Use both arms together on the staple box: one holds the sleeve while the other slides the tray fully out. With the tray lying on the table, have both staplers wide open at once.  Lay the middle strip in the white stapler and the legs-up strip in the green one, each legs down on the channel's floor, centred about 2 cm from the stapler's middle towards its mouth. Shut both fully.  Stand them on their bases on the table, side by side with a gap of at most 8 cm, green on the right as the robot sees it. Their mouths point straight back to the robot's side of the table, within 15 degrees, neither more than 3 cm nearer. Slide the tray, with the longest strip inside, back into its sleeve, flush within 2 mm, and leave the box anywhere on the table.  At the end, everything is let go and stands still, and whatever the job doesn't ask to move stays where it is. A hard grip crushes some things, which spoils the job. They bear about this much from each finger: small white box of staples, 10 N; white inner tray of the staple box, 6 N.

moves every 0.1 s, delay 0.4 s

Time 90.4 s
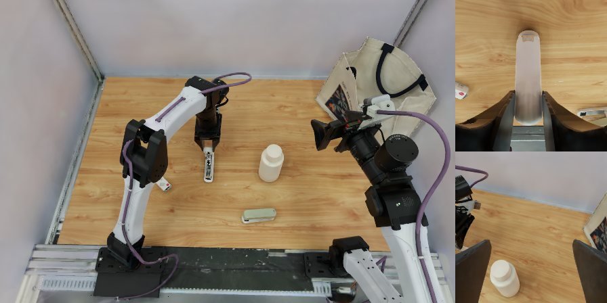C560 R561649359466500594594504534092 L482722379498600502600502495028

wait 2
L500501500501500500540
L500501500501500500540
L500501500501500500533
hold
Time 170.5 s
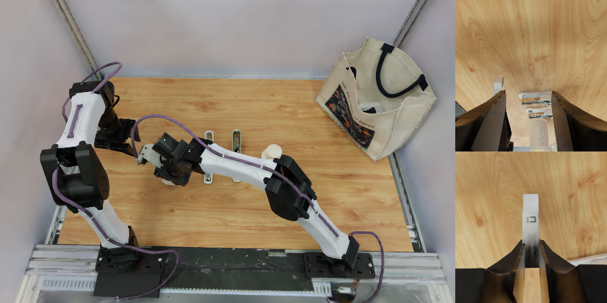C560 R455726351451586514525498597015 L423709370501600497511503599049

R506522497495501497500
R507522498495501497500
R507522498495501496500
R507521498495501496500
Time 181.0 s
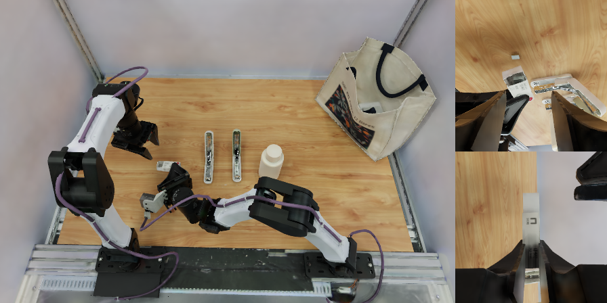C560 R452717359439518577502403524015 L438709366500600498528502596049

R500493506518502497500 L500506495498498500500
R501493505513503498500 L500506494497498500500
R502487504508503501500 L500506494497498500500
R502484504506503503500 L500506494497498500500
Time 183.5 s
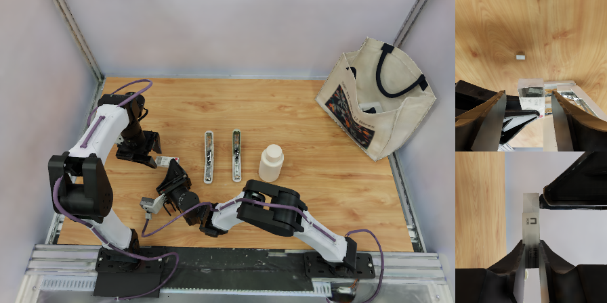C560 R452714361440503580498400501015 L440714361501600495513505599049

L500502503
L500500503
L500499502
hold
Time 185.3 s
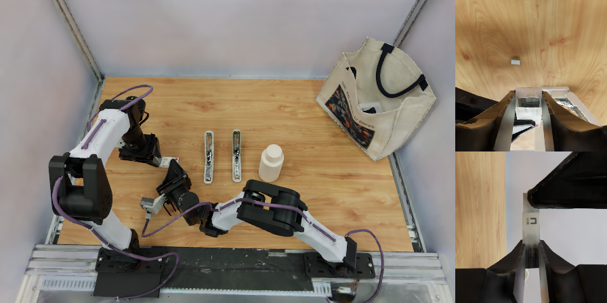C560 R452715361440503580497400502015 L440717362501600497509503600027

L482499501
L478499502
L478499502
L481499503
L483499503
L489499503
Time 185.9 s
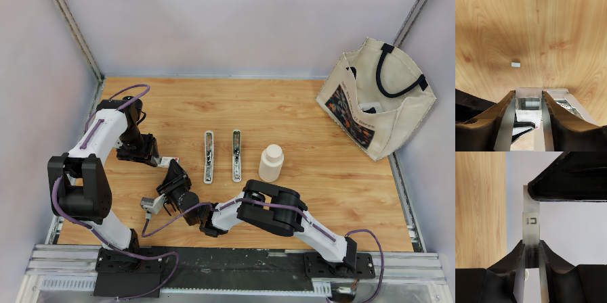C560 R452715361440503580497400502015 L437717362501600496508504600028

L490499503501503500500
L490499503
L488499504
L488499504
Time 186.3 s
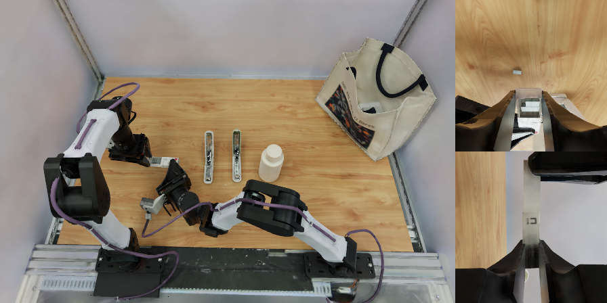C560 R451715361440503580497400502015 L432717362501600496507504600027

L490499504
L493499504
L495499505
L496499505
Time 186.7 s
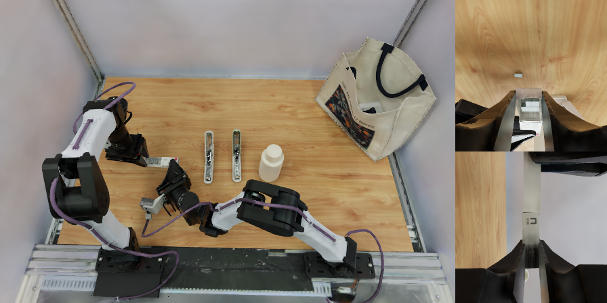C560 R451715361440503580497400502015 L429717362501600496508503600027

L497499505
L497499505
L497499505
L497500505
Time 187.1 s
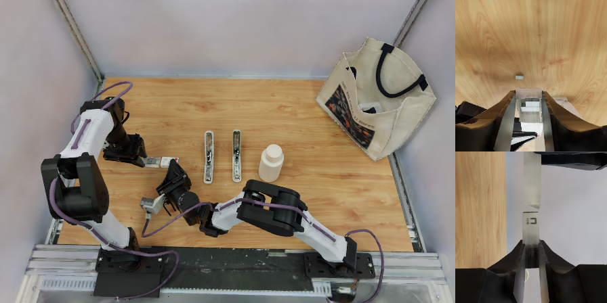C560 R452715361440503580497400502015 L428717362501600496508503600027

L498501503
L499502502
L500502500
hold
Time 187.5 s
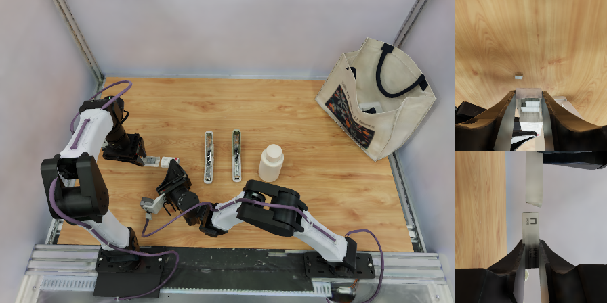C560 R452715361440503580497400502015 L428716362501600498509502600027

hold
hold
L498503502504500505500
L495505503508501511500
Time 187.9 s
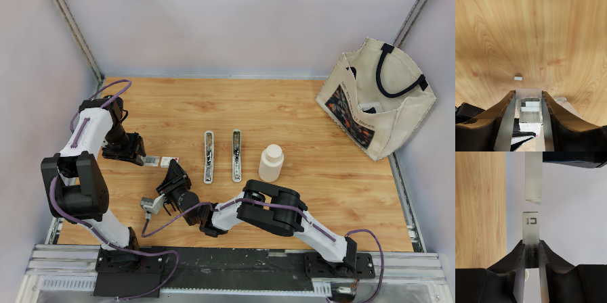C560 R452715361440503580497400502015 L428717363501600497510503599027

R514496497 L494507503510501514500
R528492493 L493507500511501515500
R541488489 L494505501512501515500
R541476490501501502500 L492505503512500515500
R537467493501502503500 L492506504512500516500
R534465496501503503500 L492506504512500516500
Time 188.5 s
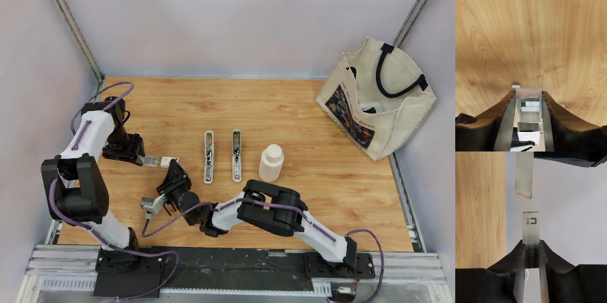C560 R453715360440504580496400502015 L426718363494600502511499599027

R534466498501503502500 L491505504512499516500
R534471499500504499500 L491504504512499516500
R534476501499504496500 L490503505513499516500
R537482503498505494500 L490504505513499516500
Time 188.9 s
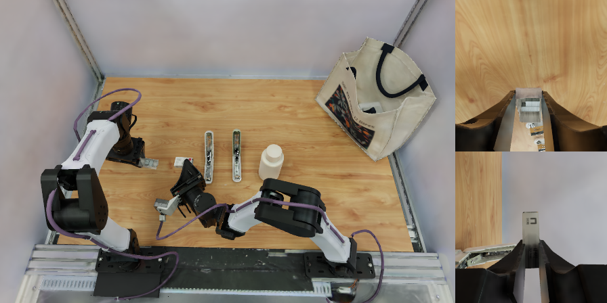C560 R466705357441502581498400501015 L425720363481597512515491598027

R540487503498506493500 L490504505513499515500
R541492503498506492500 L490503506514499515500
R544500503498507492500 L491501506511498512500
R546506503497507492500 L493499505509498509500
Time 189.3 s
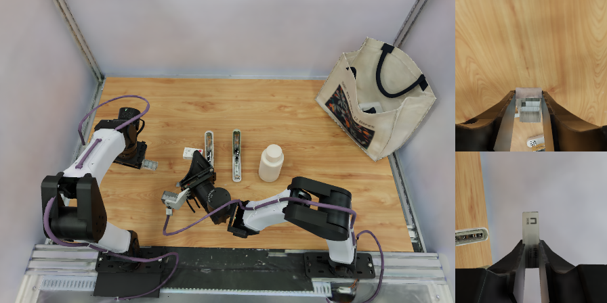C560 R475690356443497582504400500015 L424722364469593521519485597027

R548510503497507492500 L494497505507498506500
R548513503497507492500 L495499501505498504500
R549516503498507493500 L496500499504498503500
R549518502498507493500 L497500498503498503500
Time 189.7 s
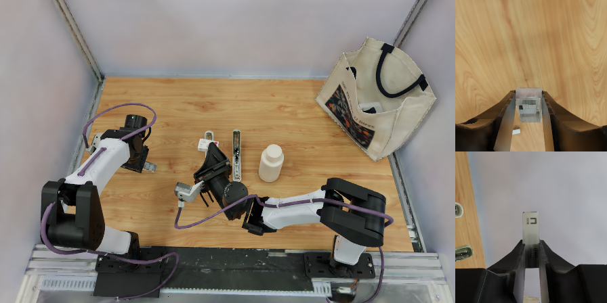C560 R488682356448497586505400499015 L423723365461588528522479595027

R549520502497507493500 L498504499499498499500
R548518502497507493500 L498509502496497494500
R548516502498507494500 L498514503493497489500
R548518502497507493500 L500519504490497485500
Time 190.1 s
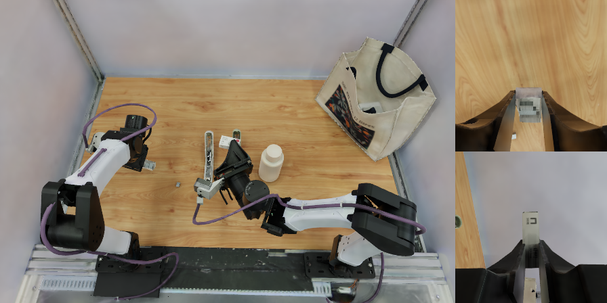C560 R503680357454498589504400499015 L422723365459586530521477595027

R547520502497506492500 L503517506490498483500
R546521502496506492500 L507514508490499482500
R545521501496505492500 L508514506490500481500
R543523501496504491500 L508515504489501481500
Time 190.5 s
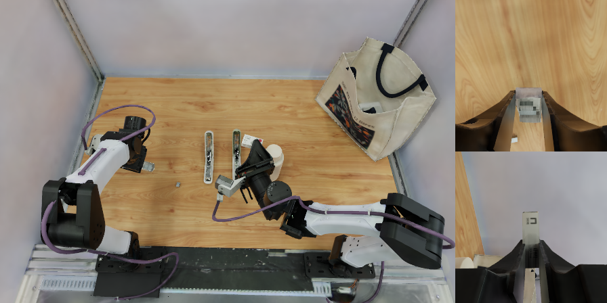C560 R518679357461497592505400499015 L420726364461589524516481597027

R541524501495503491500 L508516502488501480500
R540525501494503491500 L508515502488501480500
R538526501494502490500 L509514503488500480500
R536527502493502490500 L509513502489500480500
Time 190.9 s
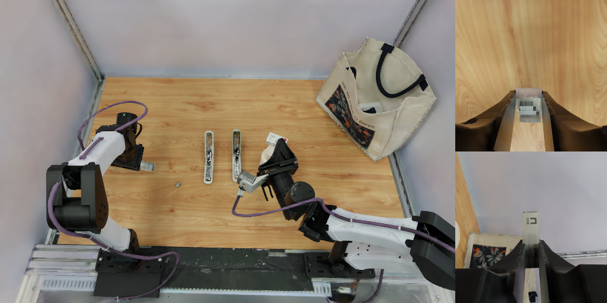C560 R535678357470495595506400497015 L419731367473595515510487599027

R520530502492500490500 L509509500492501484500
R515531503491498490500 L509507499493501487500
R511531503491497490500 L508505498495501489500
R514531503491498490500 L507504500495501490500
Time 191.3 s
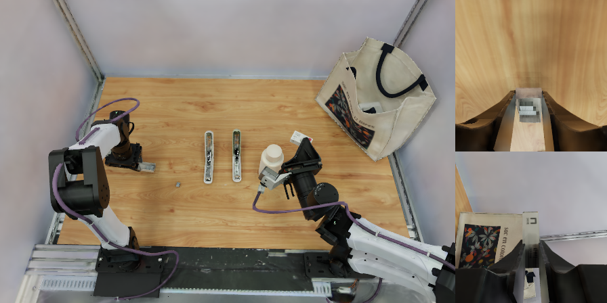C560 R550677357477493597507400495015 L419736368484599507507494600027

R513529503491499492500 L505505500496501491500
R507526503492497493500 L505503500496501491500
R504527504492497493500 L505502501497501492500
R502529505491497493500 L505502501497501492500
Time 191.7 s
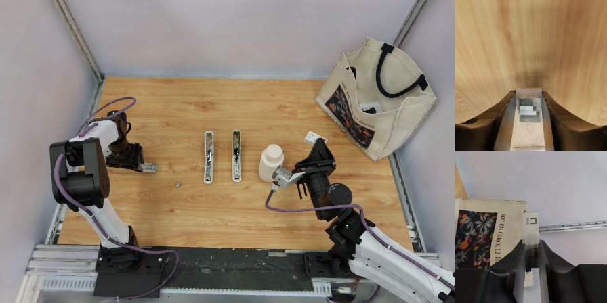C560 R560678357482494598505400495015 L420739368493600501506499600027

R500527503492497494500 L505501501497501493500
R497525503492497494500 L505503500497501493500
R495524503492497495500 L504505500498500494500
R494524504492497495500 L504508500498500494500
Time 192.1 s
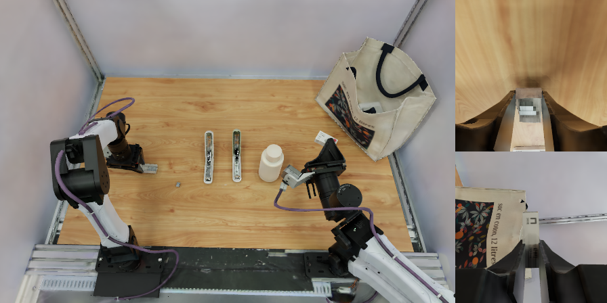C560 R565678357484494598504400495015 L420741368496600500506501600027

R495523504493497495500 L504507500498500494500
R495521504494498496500 L504506499498500494500
R495521504494498496500 L504505498498500494500
R495519503494498496500 L504503498498500495500
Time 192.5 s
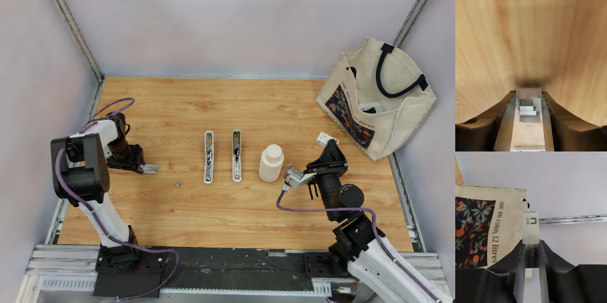C560 R565679357483495598503400496015 L420742368497600499506502600027

R496514502496498497500 L504503497497501495500
R498507501 L505503497497501495500
R500502500 L504503498498501495500
L503501500499500496500
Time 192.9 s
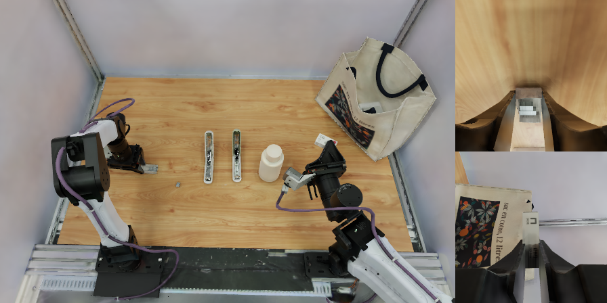C560 R565682358481499598501400500015 L420742369497600499506501600027

R501498500 L502501500
L502501500
hold
hold
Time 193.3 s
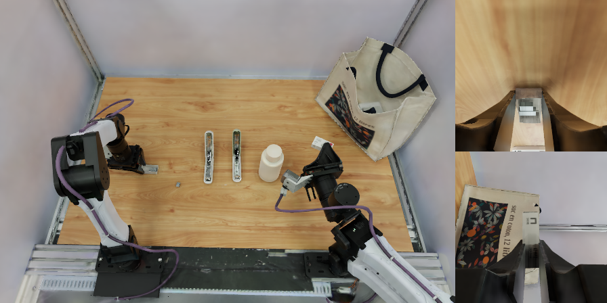C560 R564684358480502598500400502015 L421743368500600498506502600027

hold
hold
hold
hold
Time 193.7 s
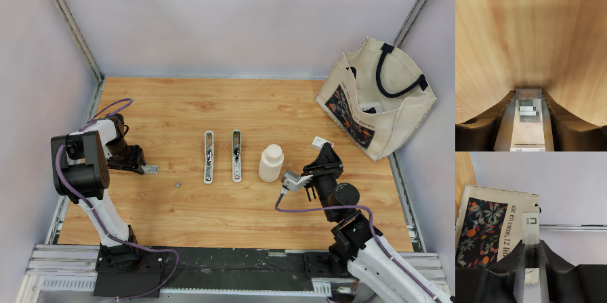C560 R564684358480502598500400502015 L421743368501600497506503600027

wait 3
L500499499500500501517
L500499499500500501517
L499499500500500501513
hold
hold
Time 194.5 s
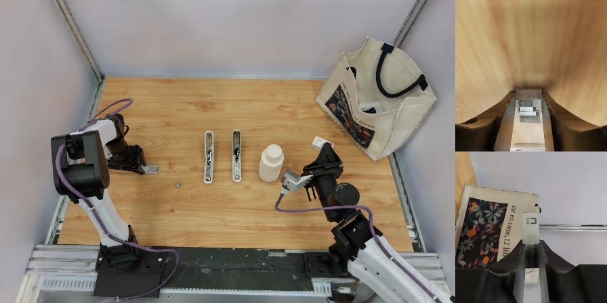C560 R564684358480502598500400502015 L421743368502600497506503600031

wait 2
L500491500
L500483500
L500477501501502501500
L500471503503504501500
L501473503505512502500
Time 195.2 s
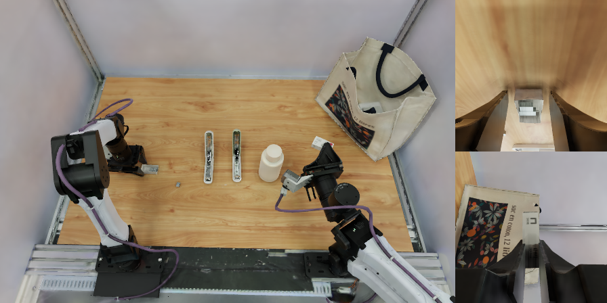C560 R564684358480502598500400502015 L421743368502600497506503600044

L503477503506520504500
L504484503507526505500
L504488503507529506500
L502490504508530507500
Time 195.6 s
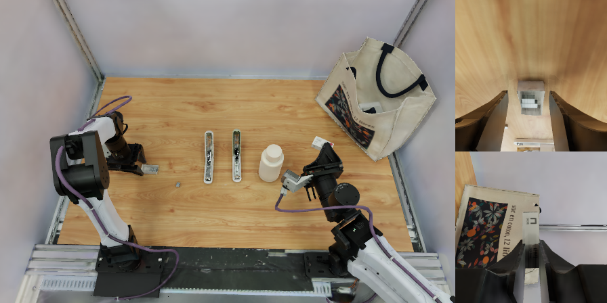C560 R564684358480502598500400502015 L421739368502600496507504600044

L500490506509530507500
L499492506510531507500
L499493506510531507500
L499495504510531507500
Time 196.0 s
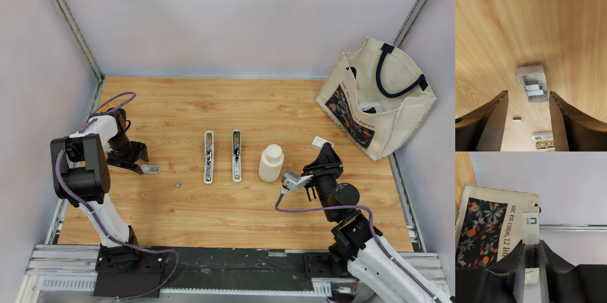C560 R564684358480502598500400502015 L423737368500600498527502596044

L500496503509531508500
L501496503509531508475
L501496505509531508475
L500496505510531507481
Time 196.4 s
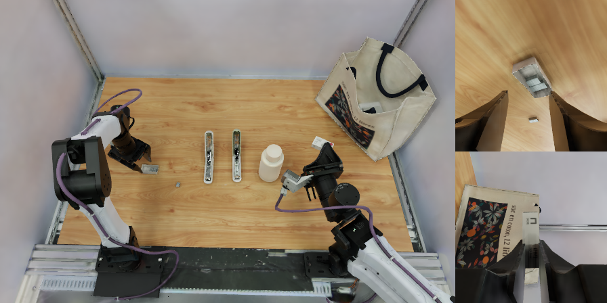C560 R564684358480502598500400502015 L425735369497600505555497584044

L500496506510531507500
L500496506510531507500
L502495507510531507500
L502496507511531507500
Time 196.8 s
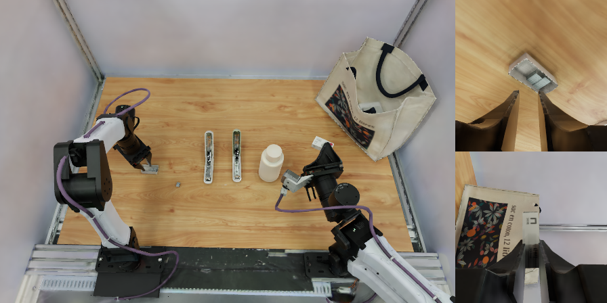C560 R564684358480502598500400502015 L426735369496599510574496568020

L502495507511531506500
L502495508511531506500
L504494509511531506500
L505495509511532505500
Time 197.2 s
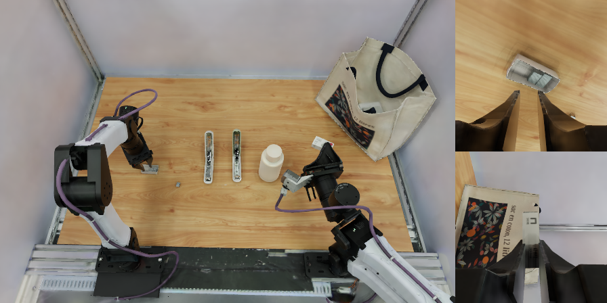C560 R564684358480501598500400501015 L428735369496598517591497542019

L506495508511532505500
L504495509509524503500
L504495509508516502500
L503495509507509500500
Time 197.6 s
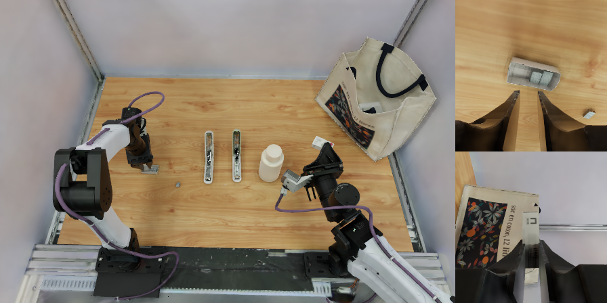C560 R564684358480501598500400501015 L428735369496597524599500516019

L503495508506506500500
L504496507506505499500
L504496506506504499500
L503496505505503499500
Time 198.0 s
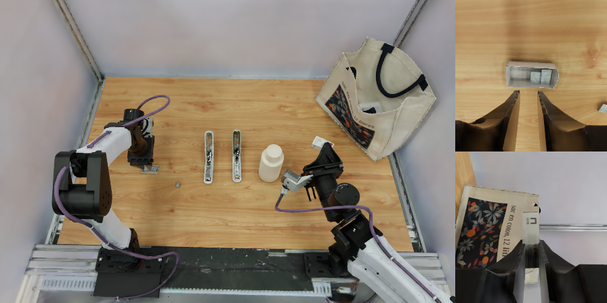C560 R564684358480501598500400501015 L429735370498596527600503499019

L503496504504502499500
L501498504
hold
hold
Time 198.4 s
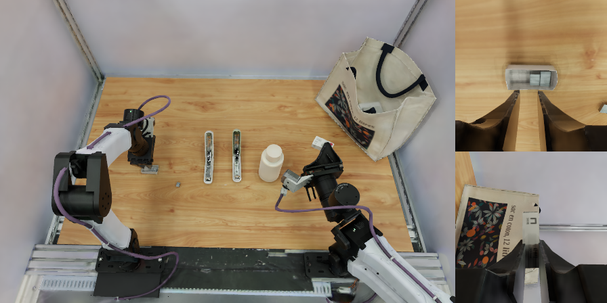C560 R564684358480501598500400501015 L429734370499595530600502496019

L500502498
L500501498
hold
hold
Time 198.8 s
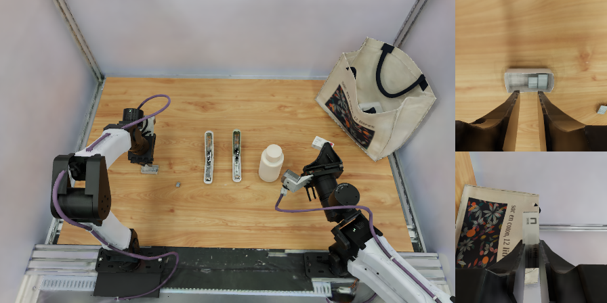C560 R564684358480501598500400501015 L430734372500594533600502494019

hold
L502506499
L503511500
L504514500
L503513501
L502514502
L501515502
L500514501498497501500
L500514501498497501500
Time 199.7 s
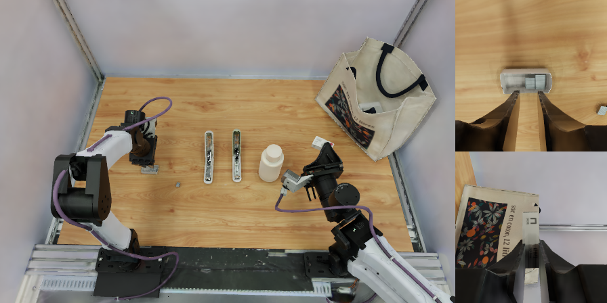C560 R564684358480501598500400501015 L431735371501594533600502493019

L499514501
L499512501
L498510500
L498508500
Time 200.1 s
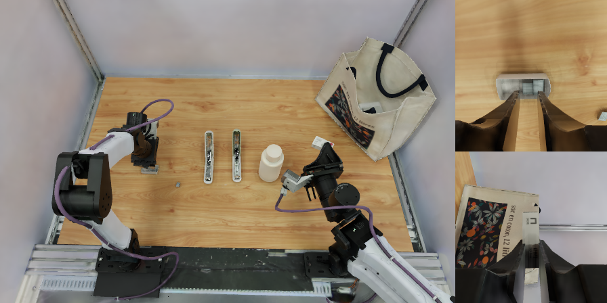C560 R564684358480501598500400501015 L432738371501595533600501493019

L498507500
L498507499
L498507499
L498506499
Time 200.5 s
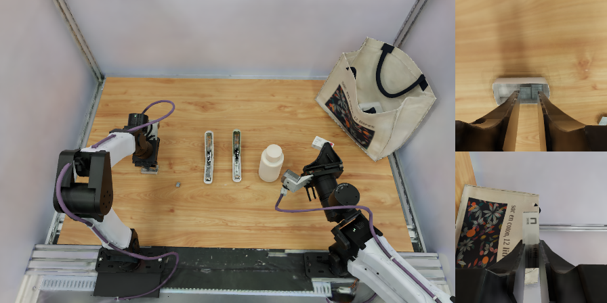C560 R564684358480501598500400501015 L432739372501594533600501493019

L498504499
L498501500
hold
L495501500
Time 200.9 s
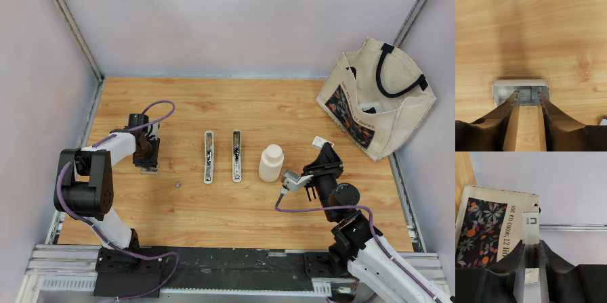C560 R564684358480501598500400501015 L432740372501595532600501494019

L492501500
L490501500
L489501500
L486501500
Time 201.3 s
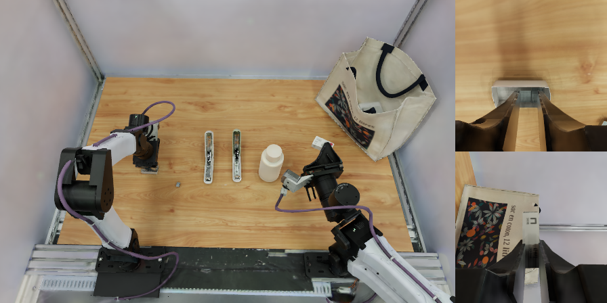C560 R564684358480501598500400501015 L432741372500595532600501495019

L485501500
L487501499
L488501499
L489501499
L491501499
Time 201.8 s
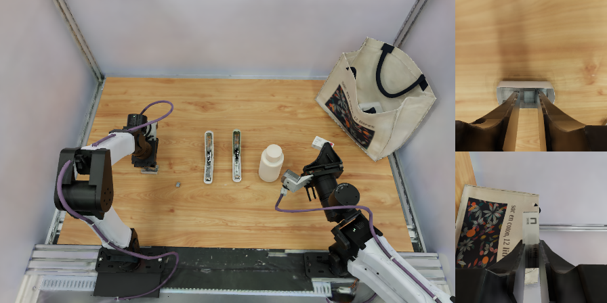C560 R564684358480501598500400501015 L430741372500595532600501496019

L492501500
L493501500
L494501500
L495500500
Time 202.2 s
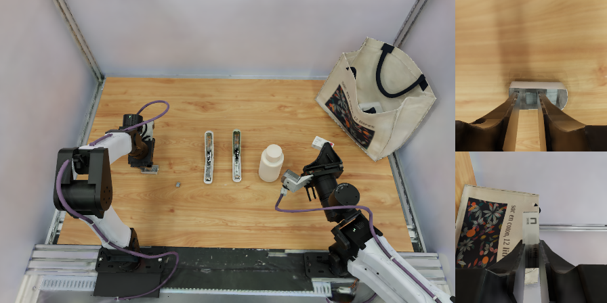C560 R564684358480501598500400501015 L427741372499595532600502497019

L497500500
L498500500
hold
hold
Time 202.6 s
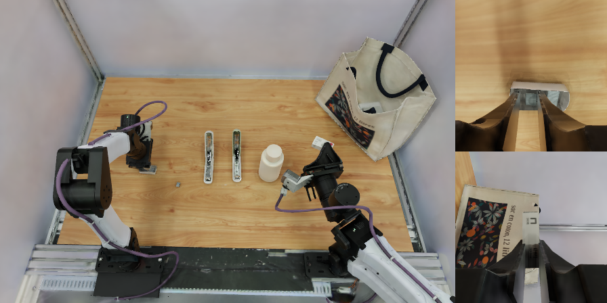C560 R564684358480501598500400501015 L425742372498595531600503496019

hold
hold
hold
hold
